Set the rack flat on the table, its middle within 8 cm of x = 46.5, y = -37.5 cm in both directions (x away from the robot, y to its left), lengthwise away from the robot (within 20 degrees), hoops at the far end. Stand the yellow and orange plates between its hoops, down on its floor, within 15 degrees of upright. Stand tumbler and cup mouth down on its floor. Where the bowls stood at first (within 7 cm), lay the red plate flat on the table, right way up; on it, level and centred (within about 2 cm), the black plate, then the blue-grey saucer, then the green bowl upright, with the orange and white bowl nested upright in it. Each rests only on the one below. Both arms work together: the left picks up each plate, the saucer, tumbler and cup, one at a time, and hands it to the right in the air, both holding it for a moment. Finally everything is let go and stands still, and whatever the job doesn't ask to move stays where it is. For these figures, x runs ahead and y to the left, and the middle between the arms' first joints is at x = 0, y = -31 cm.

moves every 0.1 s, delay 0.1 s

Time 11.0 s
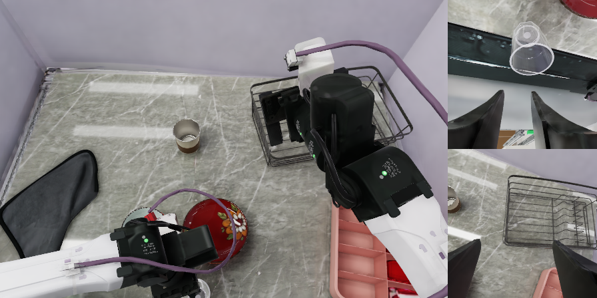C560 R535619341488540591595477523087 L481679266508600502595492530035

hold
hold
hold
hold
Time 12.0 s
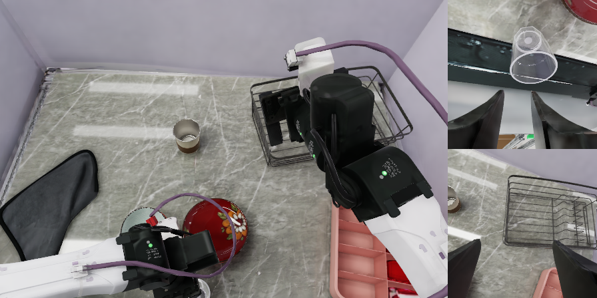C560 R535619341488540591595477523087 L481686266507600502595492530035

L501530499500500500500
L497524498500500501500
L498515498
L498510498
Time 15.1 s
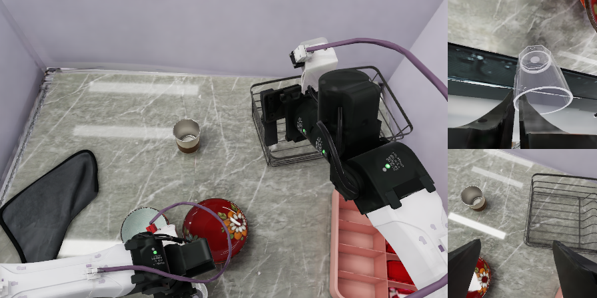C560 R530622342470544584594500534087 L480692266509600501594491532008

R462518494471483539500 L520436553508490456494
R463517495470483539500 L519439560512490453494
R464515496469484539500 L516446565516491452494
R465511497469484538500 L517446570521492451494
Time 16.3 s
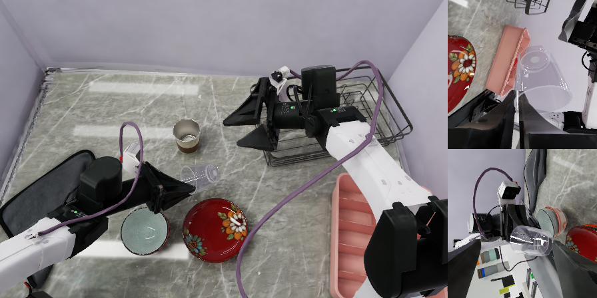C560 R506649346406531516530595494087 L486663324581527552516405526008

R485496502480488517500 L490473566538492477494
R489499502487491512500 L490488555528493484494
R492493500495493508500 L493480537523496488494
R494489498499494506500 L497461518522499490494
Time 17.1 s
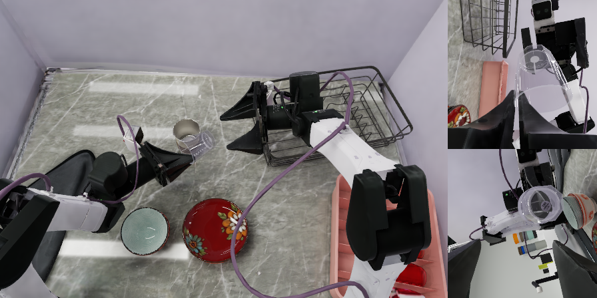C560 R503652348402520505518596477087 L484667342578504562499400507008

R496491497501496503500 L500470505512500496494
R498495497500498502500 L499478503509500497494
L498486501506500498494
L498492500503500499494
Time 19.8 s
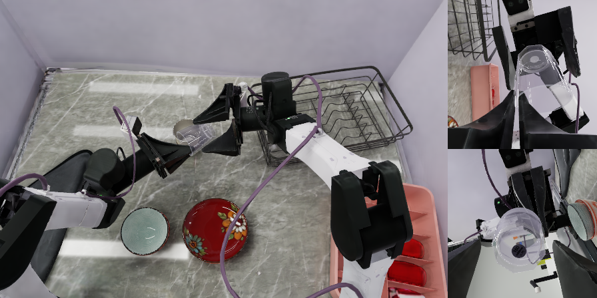C560 R489653347402518501518596479087 L484660343579494561495400497007

R498501503
R498501503
R498501503
R499502502
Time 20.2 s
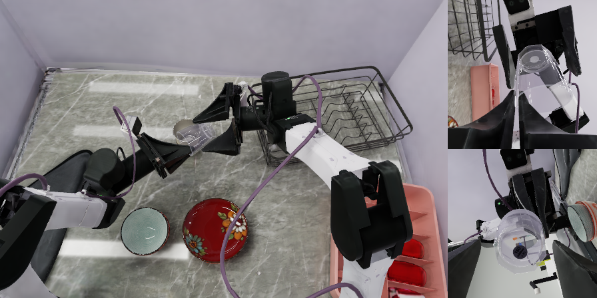C560 R489653347402518502517596479087 L484660343579494561495400497007

hold
hold
hold
hold
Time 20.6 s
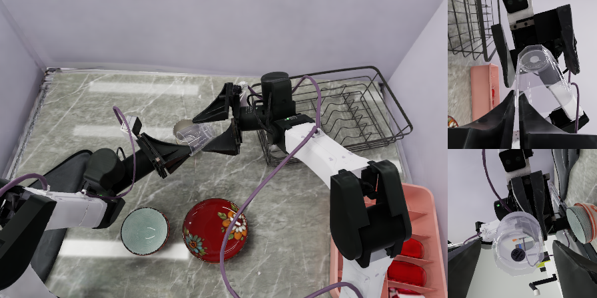C560 R489654347402519503518596479087 L484660343579494561495400497007

R500499499500500500460
R500499499500500500460
R500499499500500500460
R500498499500500500460
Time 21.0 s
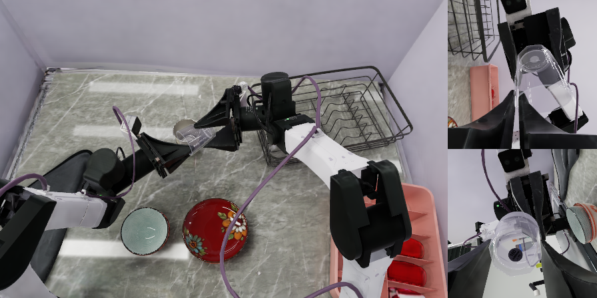C560 R488654347402519503518596479057 L484659343578494562494400497007

R500498499500500500460
R500498499500500500460
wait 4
L500501500500500500534
L500501500500500500534
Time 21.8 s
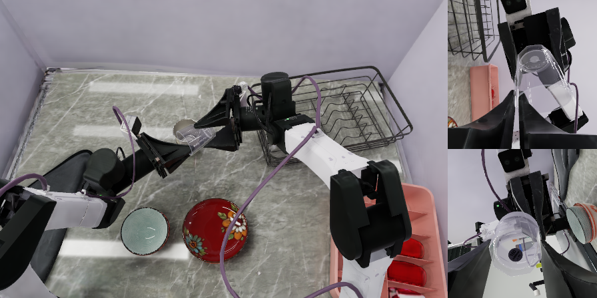C560 R488654347402519503518596479057 L484659343578494562494400497010

L500501500500500500529
R501498500
R501498500
R501498500
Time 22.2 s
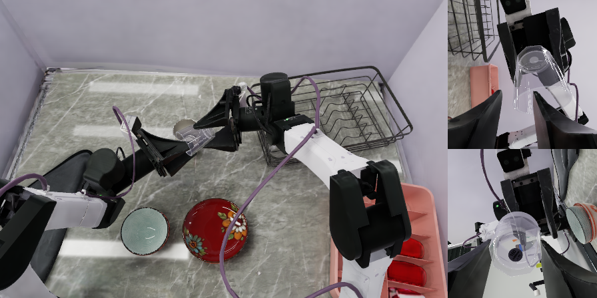C560 R488654347402519503518596479057 L484659343578494562494400497040

R501498500
R501498500
R501498500
R501498500 L495500493501501500500
R501498500 L491499487502502500500
R507504507506503496490 L480506478497501502500
R514509513512507492490 L472509474494500504500
R529512524521512486490 L463529462478496513500
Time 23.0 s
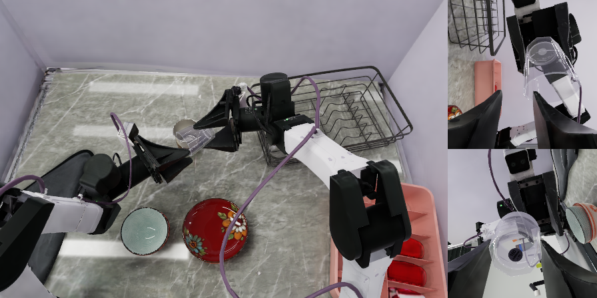C560 R488655347402520503519596479057 L481663339579497561496400501040

R541509534529516482490 L460554453462494522500
R555503543535518477490 L459563440454493529500
R561498548538518473490 L458566431452493533500
R563497548538516468490 L457563428453493536500
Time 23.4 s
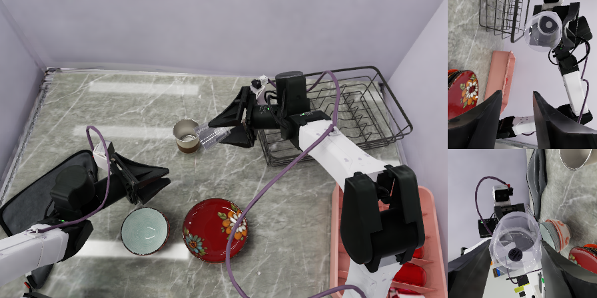C560 R500659355409534523534594493057 L469666327575520563510402519040

R563496549538515465490 L454558424453493539500
R564496550536514462490 L453549423455494542500
R566497551535513460490 L453537426458496543500
R566499552533512457490 L455528429460500545500
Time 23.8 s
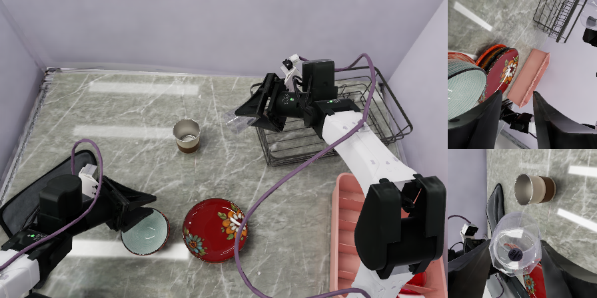C560 R517660367428550548562578512057 L460675313561555557532417546040

R566501552531512455490 L456526428460503545500
R563507552528512452490 L462526434462506541500
R560512553525512451490 L466524442466506536500
R551521549520510454490 L476518460475505526500
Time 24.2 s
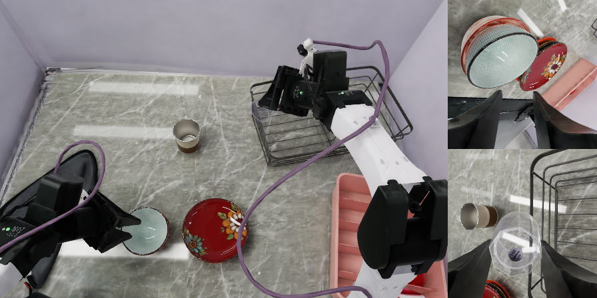C560 R534662378457560567588543519057 L451678299537585537558447563040

R544531547516509458490 L486508475484505517500
R525534535509505470490 L491503486490503511500
R509530526506502480490 L493501491494502507500
R502514519505500488490 L494501493495501506500
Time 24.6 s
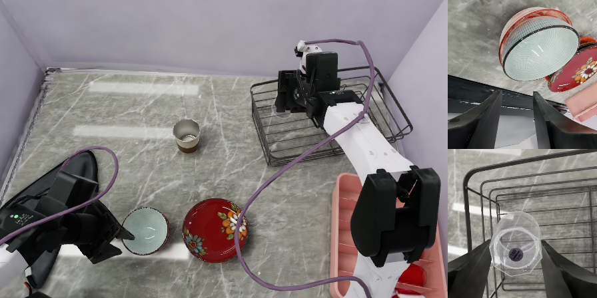C560 R546672385483566573599509514057 L448680293526594523567465566040

R500502517506500493490 L495500493496501505500
R501496516507500495490 L495500494496500505500
R501496516507500497490 L495500494496500504500
R500496516506500497490 L496500496497500504500
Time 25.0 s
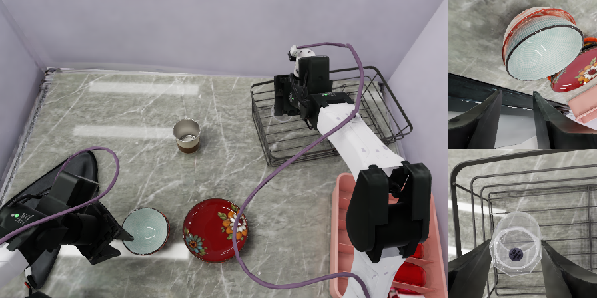C560 R546675386487567573599503515057 L447680292523595522568468566040

R500497515506500497490 L497501497497500503500
R500498513504500498490 L498501498
R499498510504499498490
R499496506
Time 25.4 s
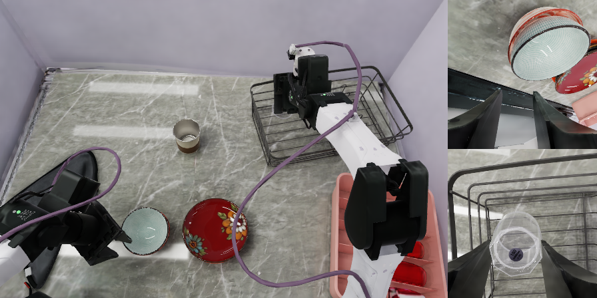C560 R546675389488565575599500515057 L446681291521596519569472567040

R499496503
R499497501
R500498500
hold
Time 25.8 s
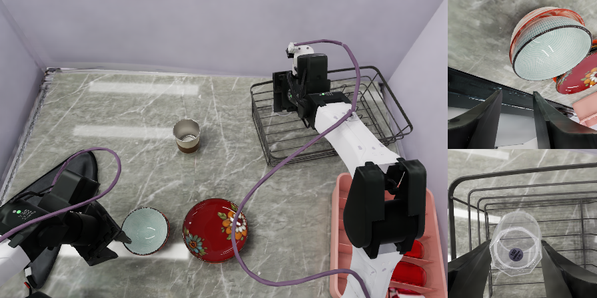C560 R546674390488563577599499516057 L446681291520596519569472567040

hold
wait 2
R501510495493500500490 L503505506503501498510
R501520491487500498490 L504510512506501497510
R501532491481501497490 L506521516506500497508
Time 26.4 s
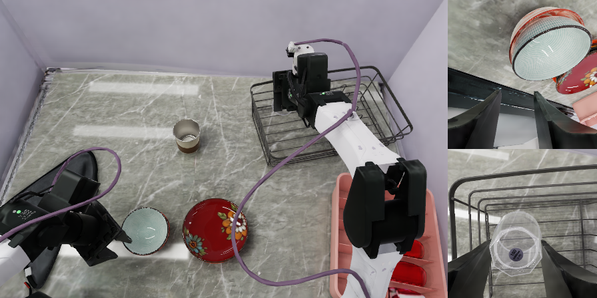C560 R546673391488563576599499516057 L446680292521595521569470566049

R502545489476501496490 L506532516505499498500
R501546493479500497490 L505537512502499499500
R500541497484500498490 L505536509500499499500
R500532497490500499490 L503530504499499500500
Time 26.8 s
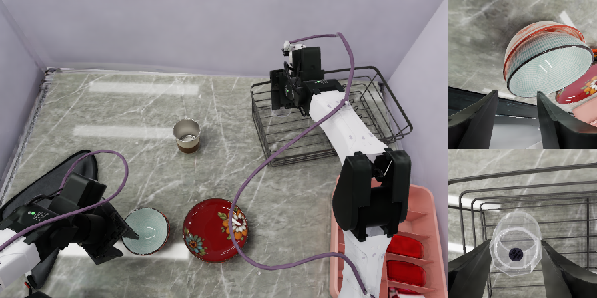C560 R546682393490574567599500516057 L448690294522595522569469565050

R499523499494500500490 L501525498497500500500
R500518495495500500490 L500517496
R500516494495500500490 L500511497
R500513494496500500490 L500508497
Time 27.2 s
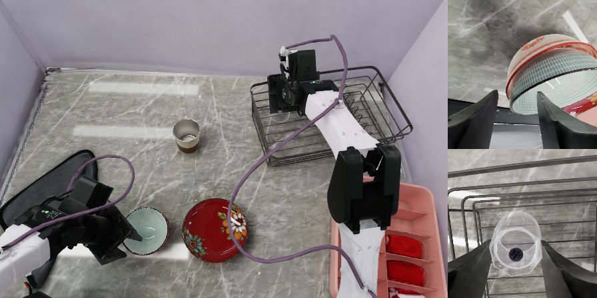C560 R546687394490576565599500516057 L448694295521596520570471566050

R500512494496501500490 L500507497
R500512494496500500490 L499507496
R500511494496500500490 L499507496
R500511494496500500490 L499507496
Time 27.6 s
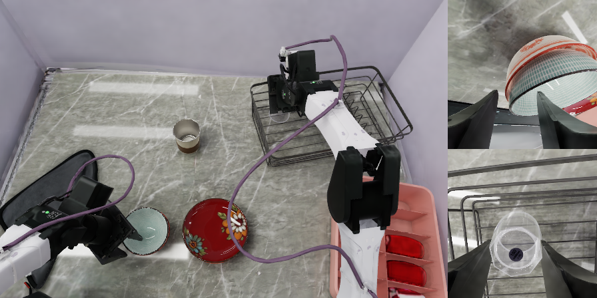C560 R546687394490576565599500516057 L448695295521596520570471566050

R500512494496500500490 L500504497
R500511494496500500490 L501502499
R500509494496500500490
R500506495
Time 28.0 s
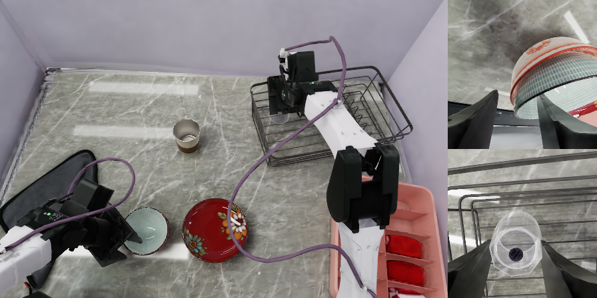C560 R546688393490576564599500516057 L447696294521596520570471566050

R500504495
R500502497
hold
hold
